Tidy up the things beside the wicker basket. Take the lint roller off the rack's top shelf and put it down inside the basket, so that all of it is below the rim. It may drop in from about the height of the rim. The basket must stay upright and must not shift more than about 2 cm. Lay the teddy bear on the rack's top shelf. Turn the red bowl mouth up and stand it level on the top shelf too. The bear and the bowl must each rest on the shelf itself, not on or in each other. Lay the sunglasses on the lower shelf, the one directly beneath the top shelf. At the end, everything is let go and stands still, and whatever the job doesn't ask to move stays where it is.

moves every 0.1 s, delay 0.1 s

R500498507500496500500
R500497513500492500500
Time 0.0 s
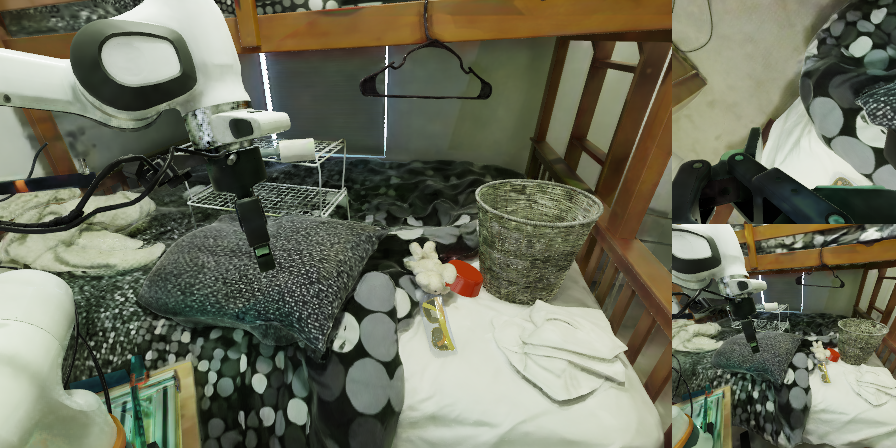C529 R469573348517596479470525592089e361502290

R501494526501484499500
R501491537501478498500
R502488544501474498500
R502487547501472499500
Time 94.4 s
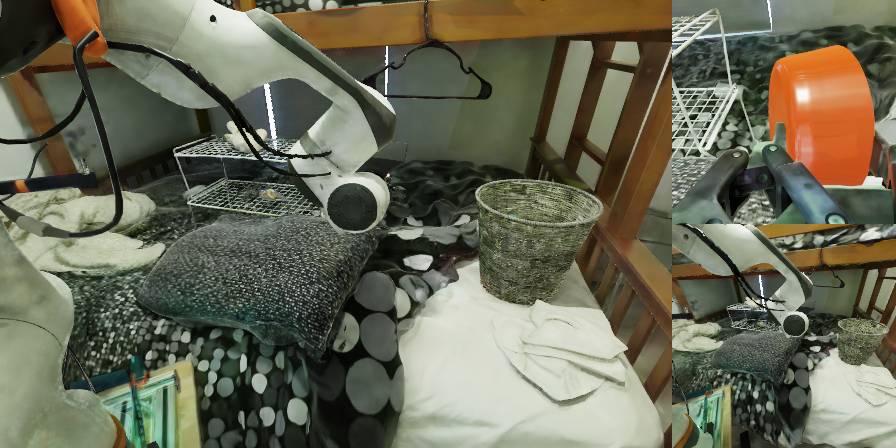C529 R518578432519531593597509477056e427490320

R477457525500490475490
R477458526501490475490
R477460528502490476490
R478462529502490476490
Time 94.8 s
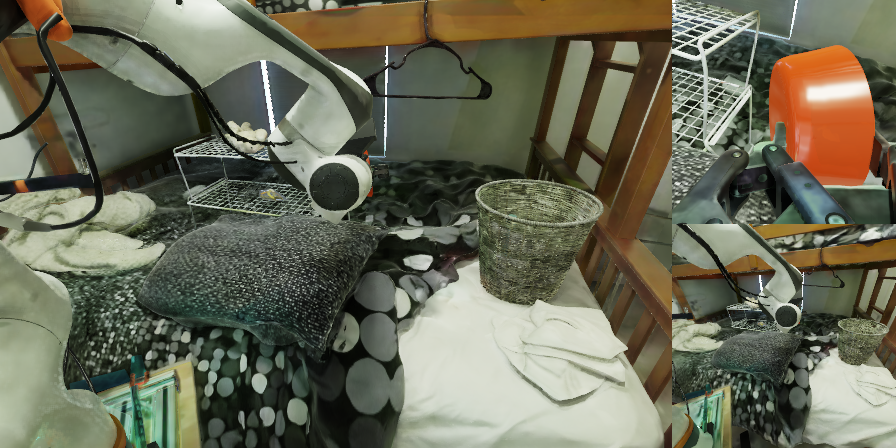C529 R508571438515529595598482490056e421489319

R478464531503490476490
R478465532503490476490
R477466534504490477490
R477467535504490477490
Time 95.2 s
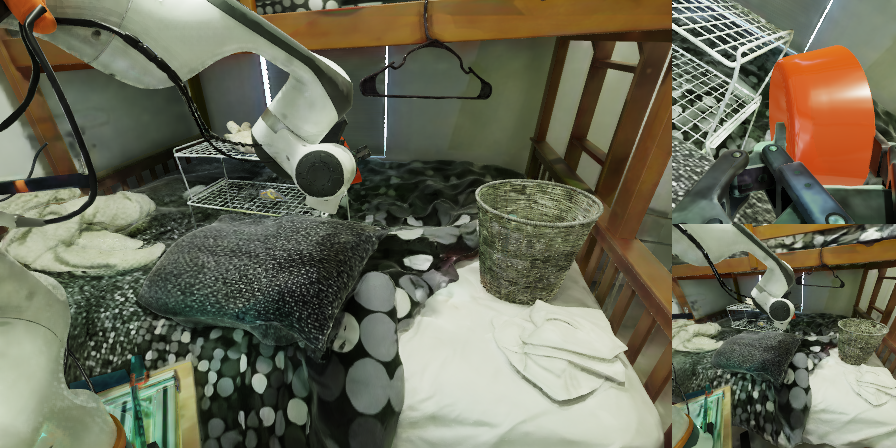C529 R499566444510527596590458503056e417488318

R478467537505490477490
R479467539505490477490
R480466541505489477490
R480465542505489477490
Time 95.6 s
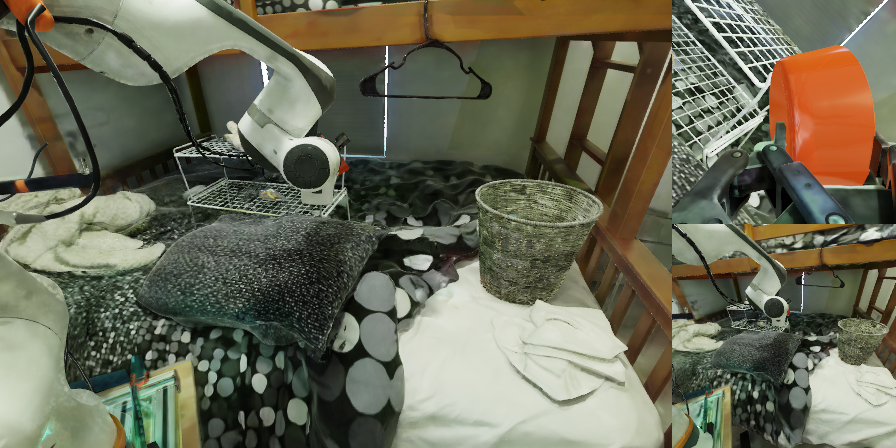C529 R488563452504525597576436514056e415488319

R481466543505489477490
R481467544505489477490
R481469544505489477490
R481471545504489477490
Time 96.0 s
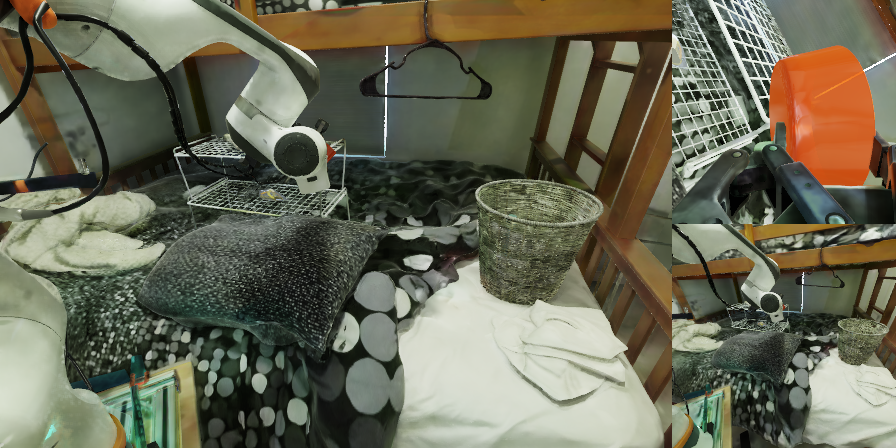C529 R479559459497523597555419521056e414488320

R482472546504488477490
R482473548504488477490
R484476552504489479490
R486479557504489480490
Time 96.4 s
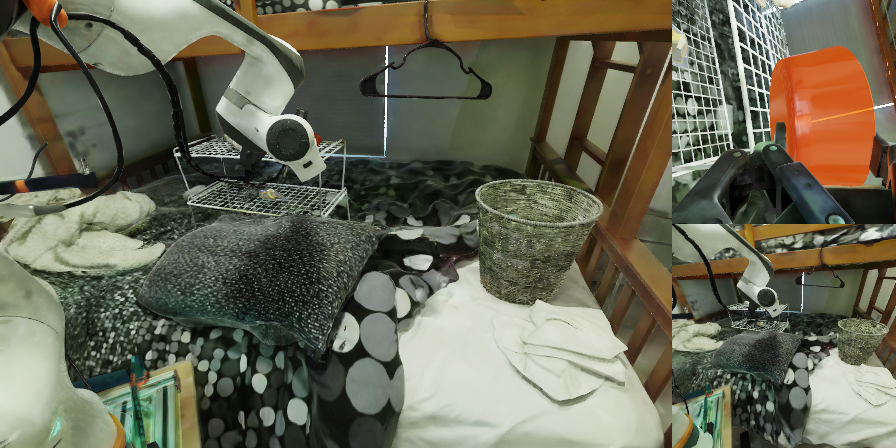C529 R469556467491524597529408526056e415488321

R491482553504491485490
R497487557504493488490
R501492560505495491490
R502495565505495492490
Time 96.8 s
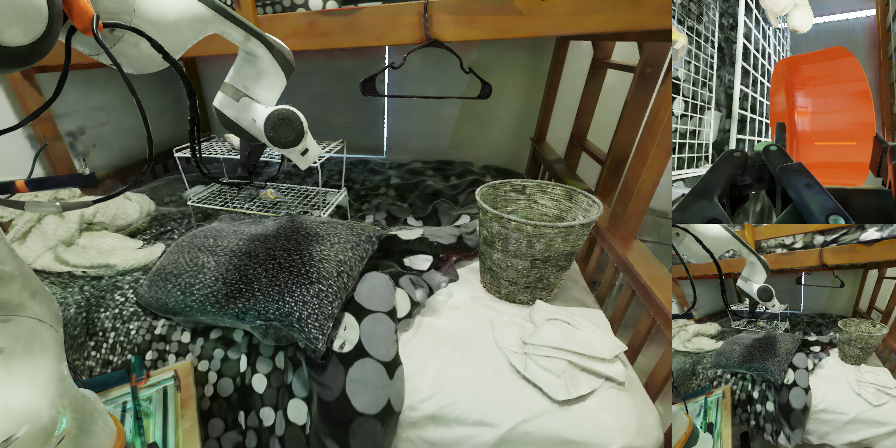C529 R462555477485526596509404527056e419490326

R505494557504496495490
R507496558504497496490
R509495557505498497490
R509495557505498497490
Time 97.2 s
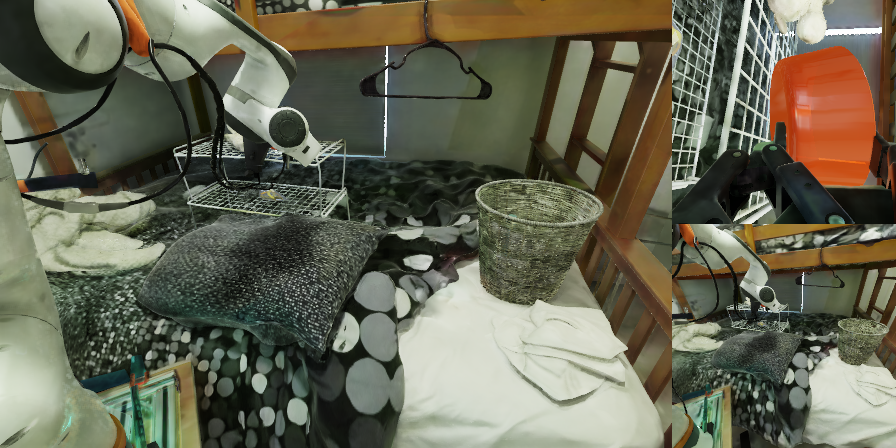C529 R459559489482526595500404527056e425494334

R509494554505499498490
R511493547504500499490
R512493541504500500490
R512492536504501500490
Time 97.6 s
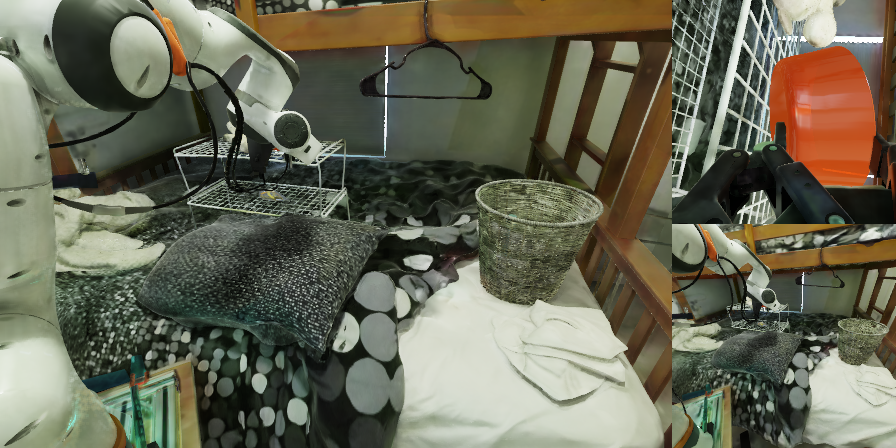C529 R457562498480526595495403525056e430499341

R512492532504501501490
R512492530503501501490
R512491528503501501490
R512491528503502501490
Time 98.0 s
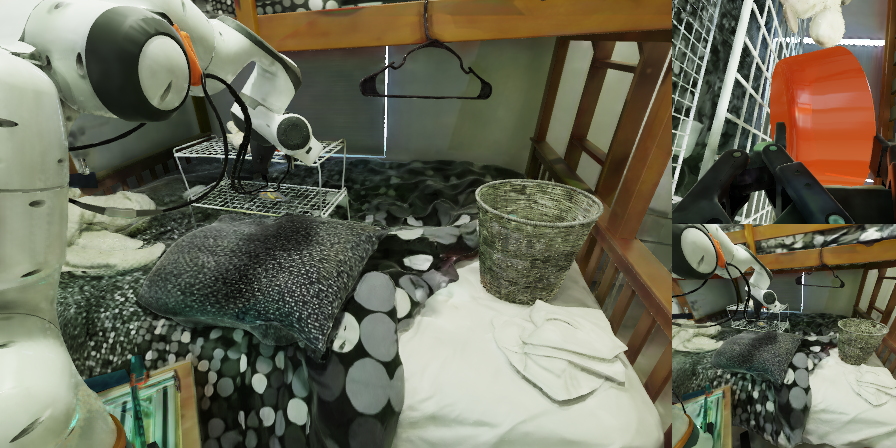C529 R457564502480526594494403525056e433501345

R511492527503502502490
R511493525503502502490
R511492523503502502490
R512491520503502502490
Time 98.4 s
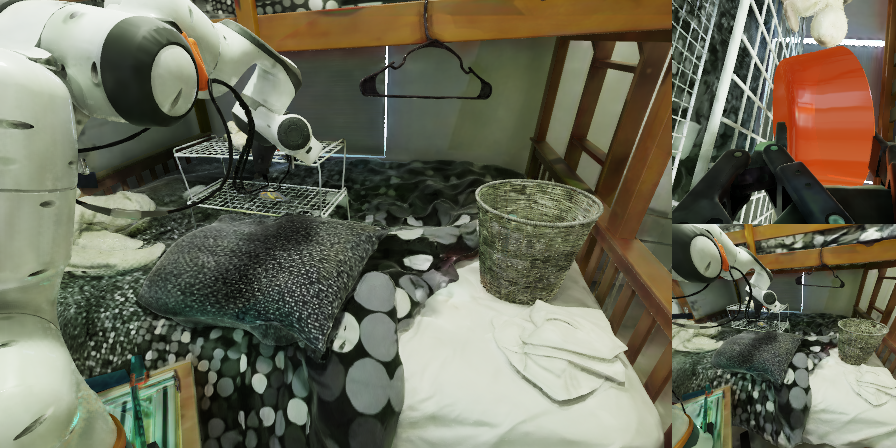C529 R457564505480525595493403525054e433503347

R512490519503502502490
R512490518503502502490
R512490517503502502490
R512489516503502502490
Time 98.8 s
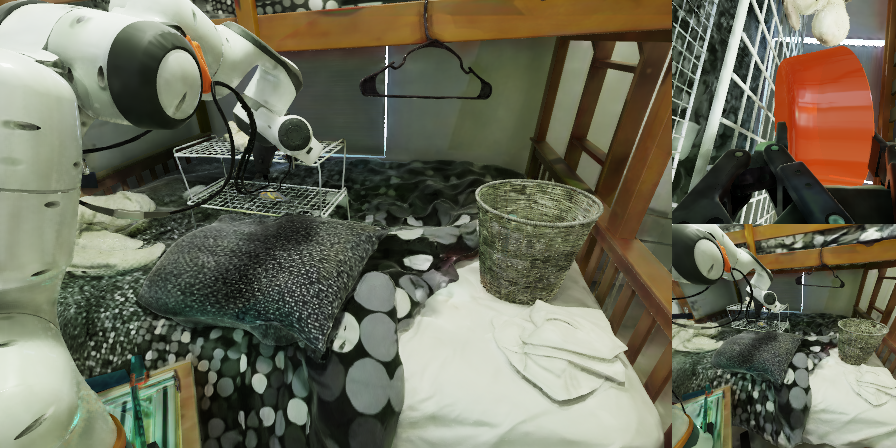C529 R457565506480525595494403524054e434504348

R511488513502502501490
R509487509
R505487505
R502489502
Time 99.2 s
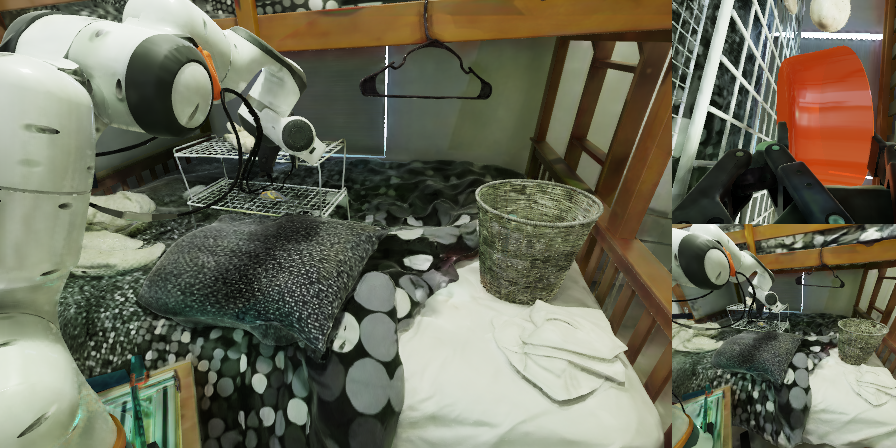C529 R460564509481523595495403523053e436506350

R500493499
R499497498
R499500497
R499500497
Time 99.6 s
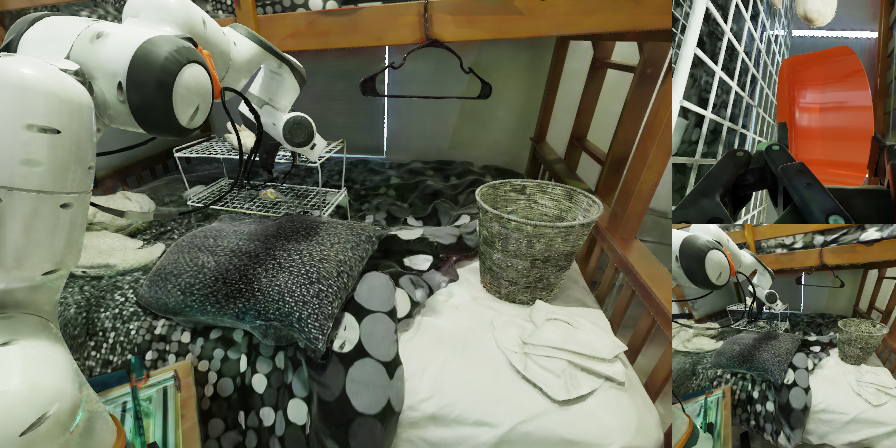C529 R460562510481523596495403522053e435506350

R499500497
R498500497
R498500497
R498500497
R499500497
R499500497
R499500497
R499500497500499500514
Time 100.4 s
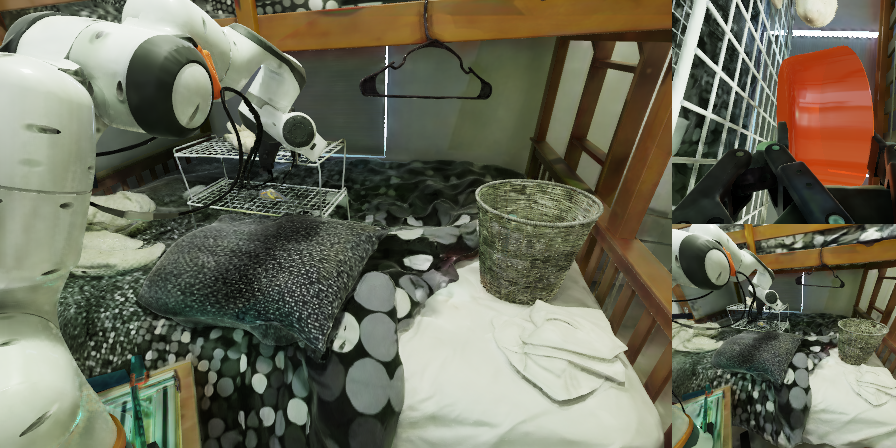C529 R460562510481523596495403522053e435506350

R499500497500499500514
R499500498500499500514
R499500499501499500509
hold
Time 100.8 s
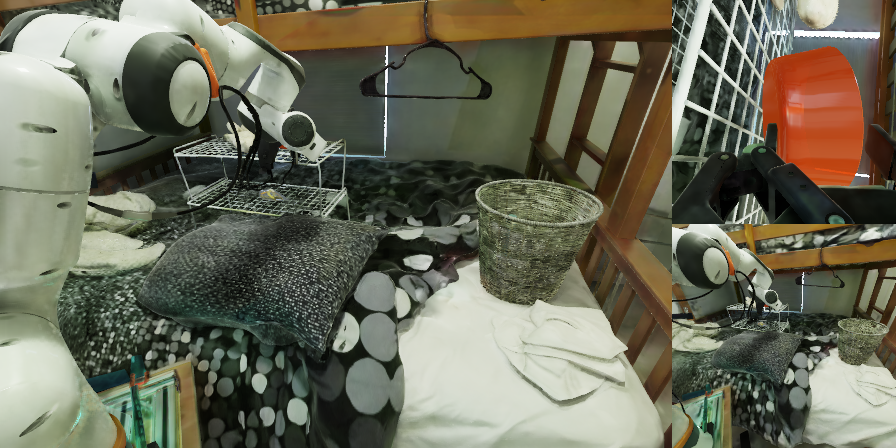C529 R460562509481523595495403523067e435506350

hold
hold
hold
hold
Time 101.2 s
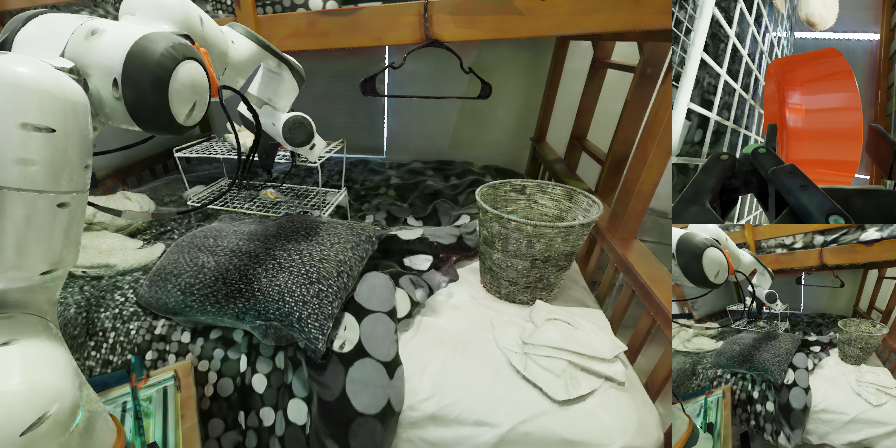C529 R460562509481523595495403523067e435506350

hold
hold
R501502502496501499500
R500504503492501498500
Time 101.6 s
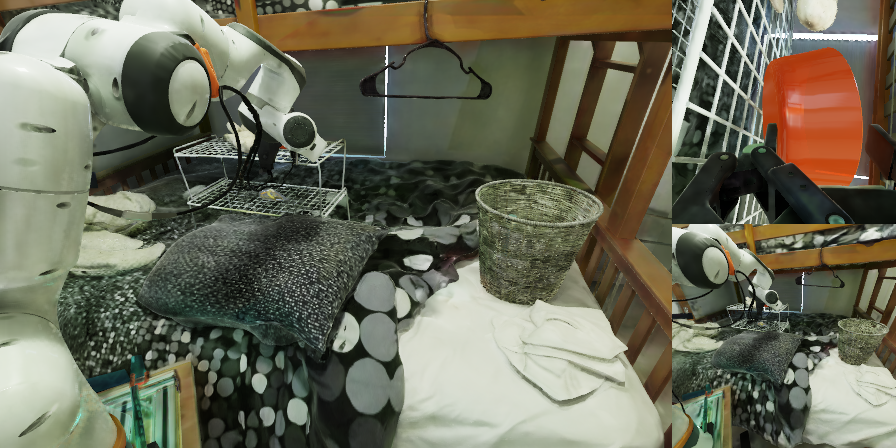C529 R460562509480523595495403522067e435506350

R499509506485501497507
R498511510479502496507
R499510512478503496509
R500507513479504496500
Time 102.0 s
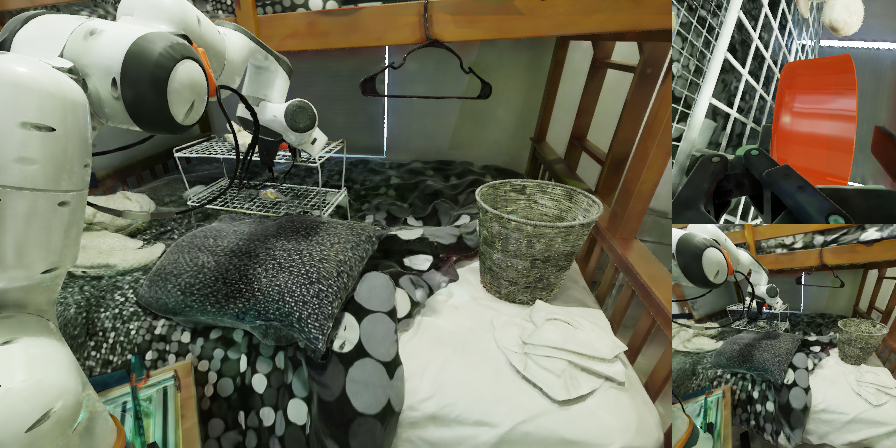C529 R459566509478538590491407537074e434506351

R504503506486504497500
R507499499493504498500
R509493486498504499500
R511489475499503500500
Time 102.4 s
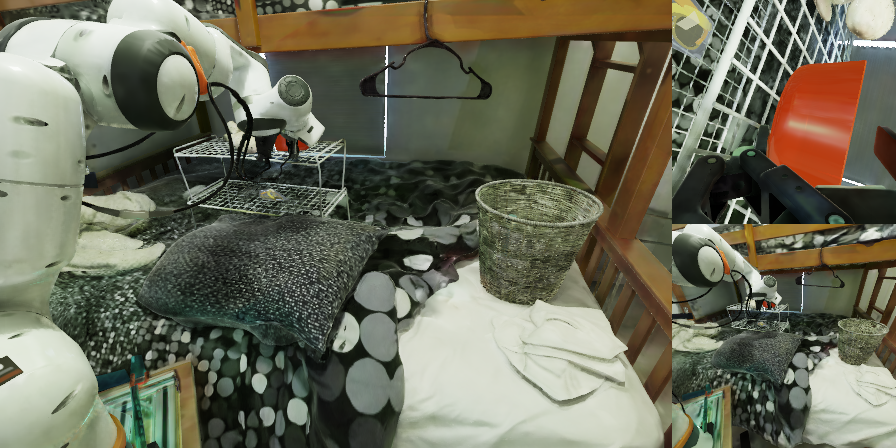C529 R459568509481551584488414550078e430506352

R507490476
R504487474
R501486476
R499487477
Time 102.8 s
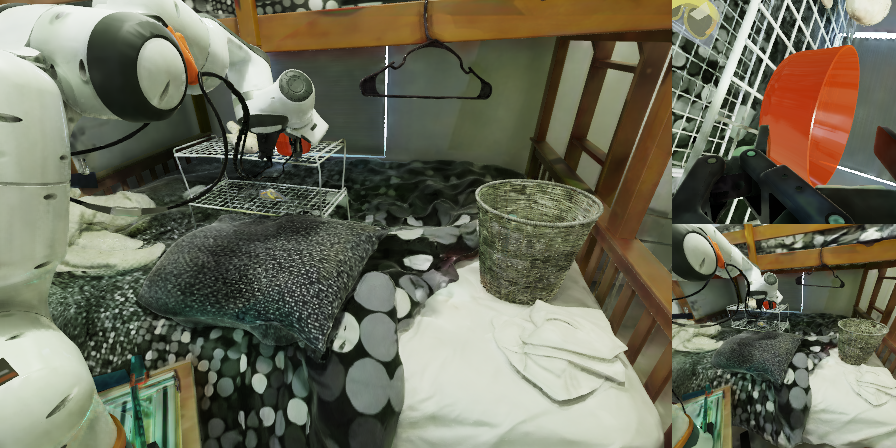C529 R463565503483552584490415551078e429502348

R499488480
R498489483
R498491486
R498492489
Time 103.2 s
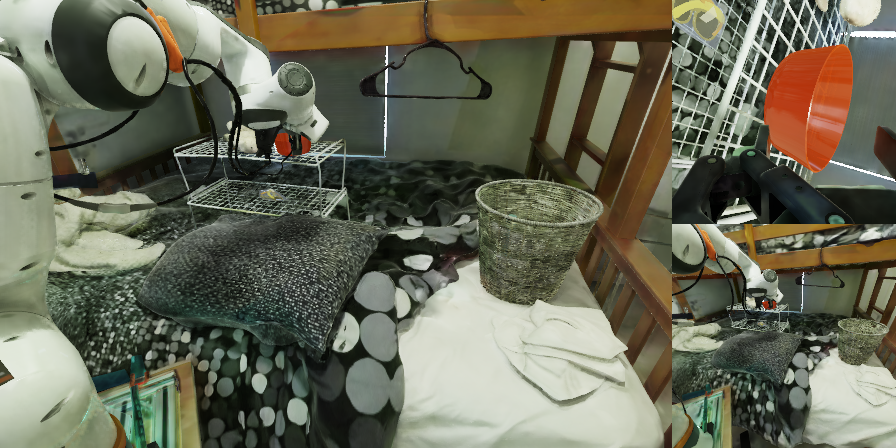C529 R463562497483553583491415552078e428499343

R499493490
R499493491
R499492491
R499493494
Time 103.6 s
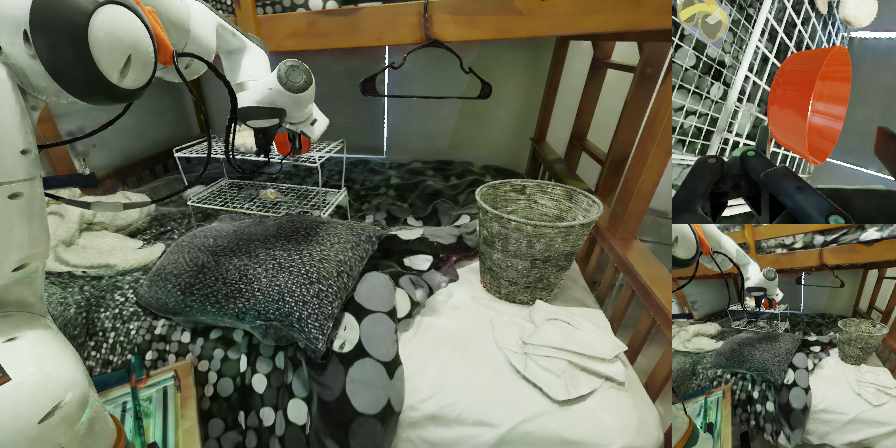C529 R464561494483553583491415552078e426497341

R498494497
R498496499
R498497500
R498497501
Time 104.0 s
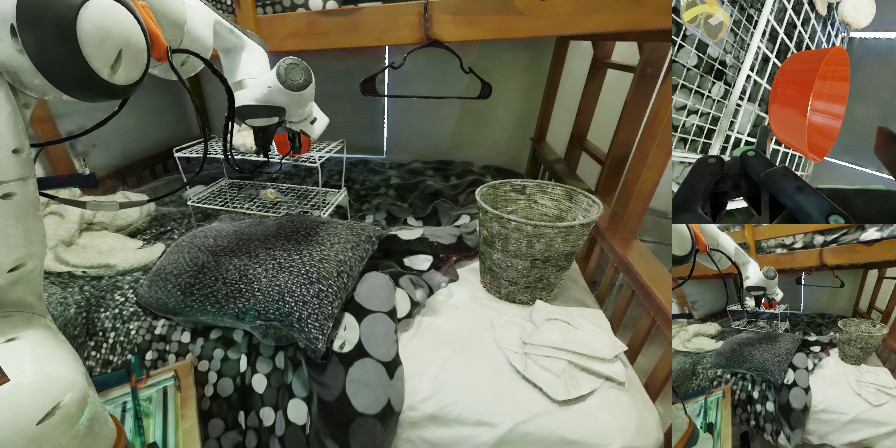C529 R464560493483553583490415552078e426497340

R499497501
R499497501
R499498501
hold
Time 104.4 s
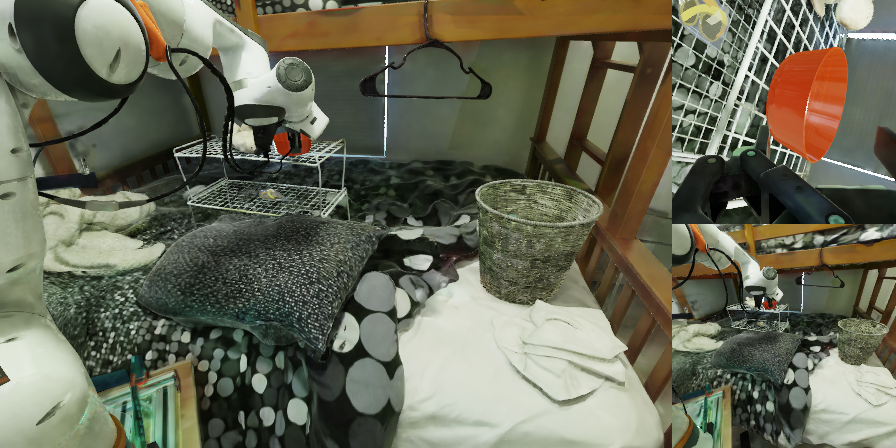C529 R463560493483552584490415551078e426496339

hold
hold
hold
hold
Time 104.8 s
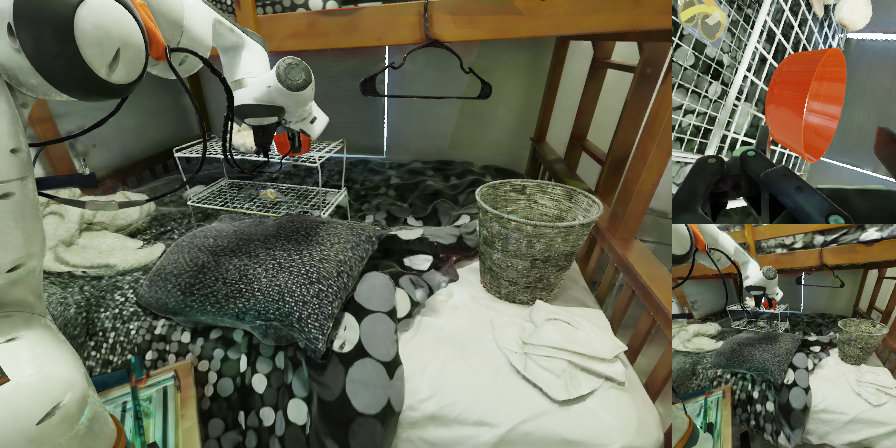C529 R463560493483552584490415551078e426496339

hold
hold
hold
hold
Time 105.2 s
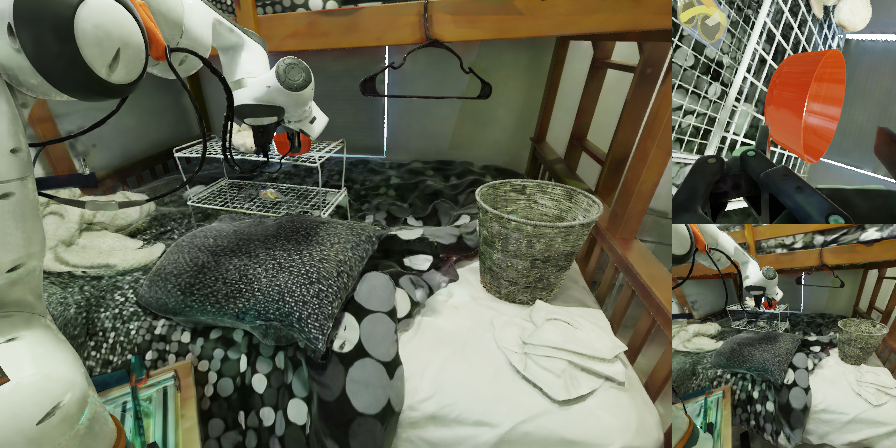C529 R463559493483552584489415551078e426496339

hold
hold
hold
hold
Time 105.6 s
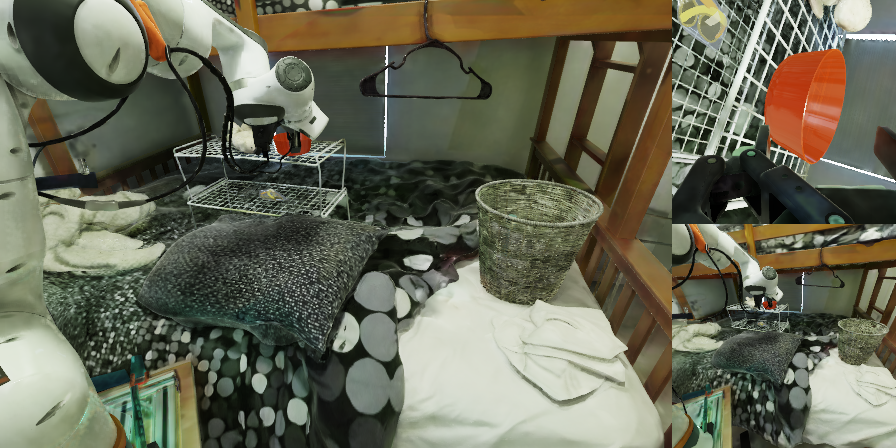C529 R463559493483552584489415551078e426496339

done
